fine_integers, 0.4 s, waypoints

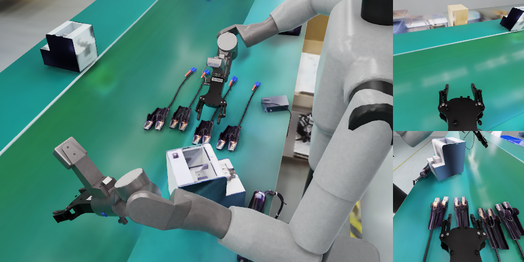R 381 -144 41, 0 82 -58, 100 -1 -1, 59. L 575 338 114, 79 -22 -57, -27 -96 0, 70. Camera 136 787 797, 23 -73 -64, -96 -29 0
38122,-14414,4133,-16571,-16339,-8518,5870,57470,33843,11359,26549,-3685,13861,7020

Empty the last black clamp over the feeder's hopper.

31504,-15521,9882,-17522,-15623,-9097,7020,57470,33843,11359,26549,-3685,13861,7020
